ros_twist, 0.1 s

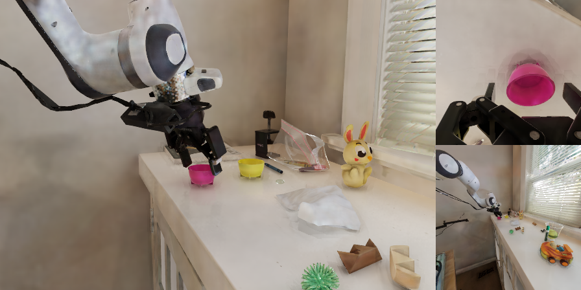R 679 247 31, 34 3 -94, -9 100 0, 87. Camera 217 -352 238, 63 75 -20, 77 -64 0

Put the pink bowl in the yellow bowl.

twist: {linear: {x: 0.004, y: -0.002, z: 0.002}, angular: {x: 0.00, y: 0.00, z: 0.00}}
gripper: {position: 0.087}
